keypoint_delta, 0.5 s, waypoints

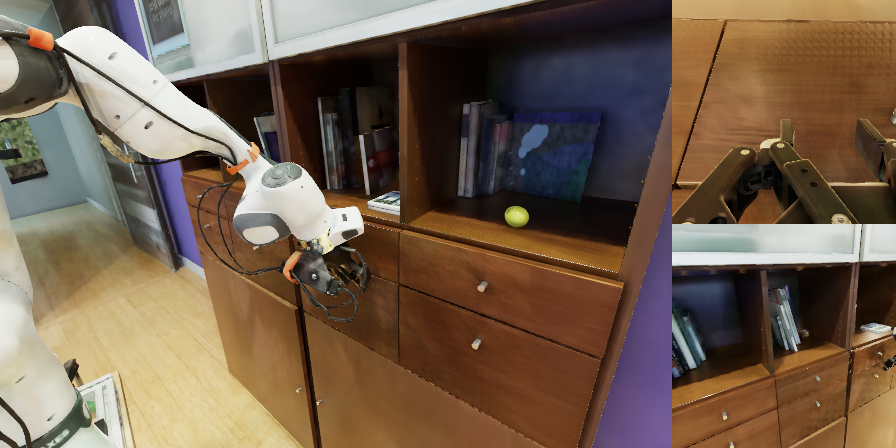R 14 414 667, 34 87 35, -73 1 68, 51. Camera 252, -3 36 93, 100 7 0

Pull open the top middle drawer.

R322442608493504501500502495
